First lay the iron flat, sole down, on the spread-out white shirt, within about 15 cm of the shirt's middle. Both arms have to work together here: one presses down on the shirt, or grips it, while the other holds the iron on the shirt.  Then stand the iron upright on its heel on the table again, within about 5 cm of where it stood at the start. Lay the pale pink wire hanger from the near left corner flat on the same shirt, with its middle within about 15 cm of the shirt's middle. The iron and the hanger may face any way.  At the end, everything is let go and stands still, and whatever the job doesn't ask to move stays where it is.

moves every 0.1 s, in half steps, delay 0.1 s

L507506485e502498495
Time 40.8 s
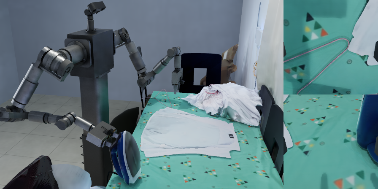C520 R476692589588535467465500406080e331669632 L563690783502600499465500406080e512669808

L520522448497502499500e504496482
L535538403497504497500e508490463
L542550366498506494500e512484449
L539558346497506492500e513478442
L532560344497506492500e513476440
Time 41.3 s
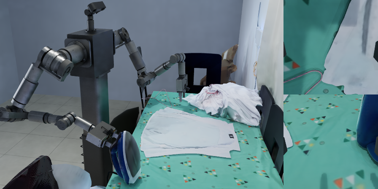C520 R476693589588535467465500406080e331669632 L573699759507600496463499407080e514666800

L521552363499508492500e510476444
L511542394500506494500e507480453
L502526440501504497500e503488471
L499512479e501496491
L497504499
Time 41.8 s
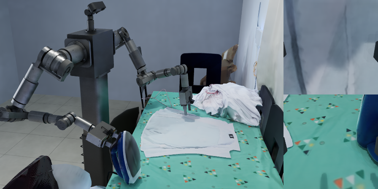C520 R476693589588535467465500406080e331670632 L578709731513599494458500409080e516662789

L498504505
L499504504
L499504504
L497502503
L499502503
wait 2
R505502502e506504500
R519510506505502502500e522516503
R538520510512506504500e546534505
R557520512514508504500e570546505
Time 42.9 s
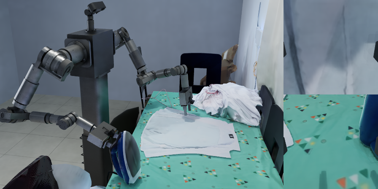C520 R479695589586538467463502407080e335672632 L578709731513599494458501409080e516661789

R569516509514512504500e591552504
R580508504516518503500e610556504
R586494497518524502500e628554503
R587474488518530498500e640546501
R584454481515536495500e646536499
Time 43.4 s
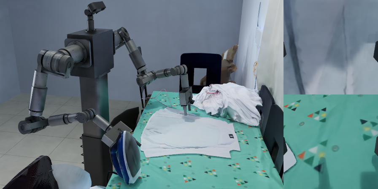C520 R498699589576549457443516419080e364685633 L577709731513599494458501409080e516661789

R577438477514540491500e650524498
R568420476512542485500e644512498
R553412477511540483500e633500499
R539410480508538480500e616492499
R528418484506532481500e596488500
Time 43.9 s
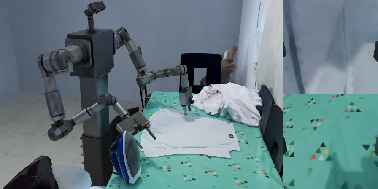C520 R511682581559548435419532450080e396689633 L577709731513599494458501409080e516661789

R518436491504524486500e572488500
R511460496503514490500e542492500
R506482500e515496499
R502496499
hold
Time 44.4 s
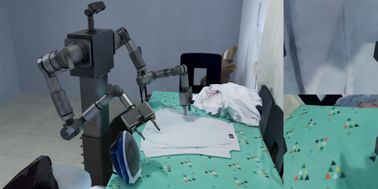C520 R513673580554545429417539461080e409687633 L577709731513599494458501409080e516661789

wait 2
R498510501501502502500e503500501
R493536498505510507500e507498502
R485568499507520514500e516496503
R477588500507528521500e524494502
R464594500504534524500e529494503
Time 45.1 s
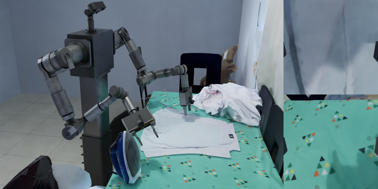C520 R510684579542552425410533472080e411687633 L577709731513599494458501409080e516661789

R449590499498540524500e531492504
R435574497491546522500e535490503
R427550496481550519500e537488504
R425522499469550515500e539488503
R427500505464546511500e537488504
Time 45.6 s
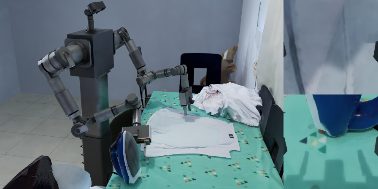C520 R491703578495548412402515514080e419685634 L577709731513599494458501409080e516661789

R436478506458540506500e533488503
R446466511456534503500e530488502
R458464513462526501500e524490502
R472470510470516500500e517494500
R486482507482508498500e508496499
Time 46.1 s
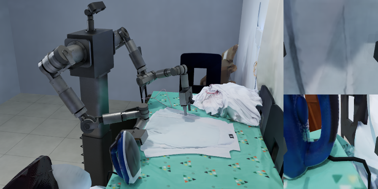C520 R475695580462511408411524540080e427682634 L577709731513599494458501409080e516661789

R497492503494504500500e504498501
hold
hold
hold
hold
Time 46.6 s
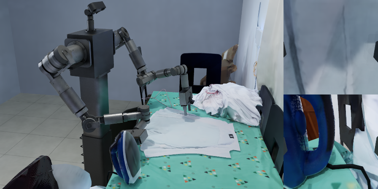C520 R474694581461508408412525540080e428681634 L577709731513599494458501409080e516661789

R496502489500496500461 L500504500500500500460
R492504477500494500461 L500508500500500500460
R488504472500494500481 L500508500500500500471
R488504472500494500500 L500510500500500500487
R486504473500494500500 L500510500500500500495e510498518
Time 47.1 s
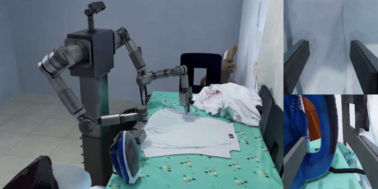C520 R474694577464509407411526537043e424683632 L578710730513599494458500409035e516662789

R489504474498494501500 L499510503e512498521
R488504472498494501500 L505508507
R488504472 L501508502
R489504474500496500500 L500510500
R492502477500494500500 L500510500
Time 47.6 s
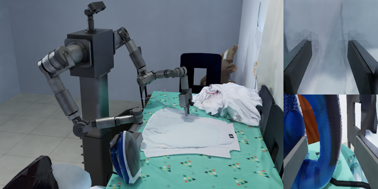C520 R471695569470508405409526531042e417685627 L577713730513599493458500409032e517662791

R492502484 L499506503e507498514
R492502484 L499506503e510498516
R494502483 L504508505
R494502483 L503508501
R495500485 L500508500
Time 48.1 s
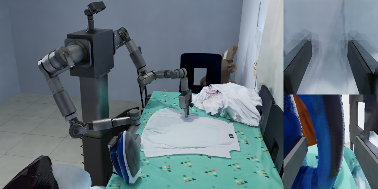C520 R469696565472508404408526530042e414686624 L577715730513599494458500409032e518661793

R495500487 L500506500
R496502489 L500506500
R497502491 L500504500
R497500491 L498504501
R497500491 L500504500e507498513
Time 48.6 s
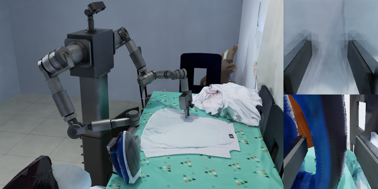C520 R468696562472508404408526530042e413686622 L577716730513599494458500409032e518661793

R497502492 L500506500e508496512
R497502492 L502506506
R498500494 L501504502
R498500494
R498500494 L501502502
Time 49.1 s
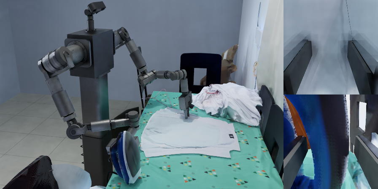C520 R468696561472508404408526530042e412686621 L577717730513599494458500409032e519661794

R498500494
R498502494 L500502500
R498502494 L500504500
R499500496
R499500496 L500504500
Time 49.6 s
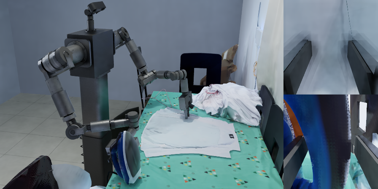C520 R467696559471508405408526530042e412686620 L577717730513599494458500409032e519661794

R498500494 L500504500
R498500494 L498504501
R499502496 L498504501e505498509
R501500496 L500504500e505498509
R499500496 L501504502
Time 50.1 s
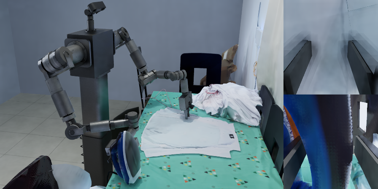C520 R467696558472508404408526530042e411686619 L578718730513599493458500409032e519661795

hold
hold
hold
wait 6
R500500500500500500460
R502500499500498500460
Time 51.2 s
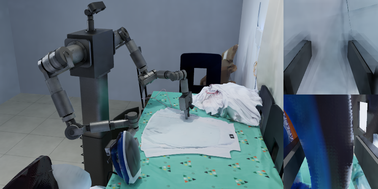C520 R467696558472508404408526529029e411686619 L578718730514599493458500409032e519661795

R500500500500500500472
R500500500500500500471
R500500500500500500471
R500488500
R502476499
R500472500
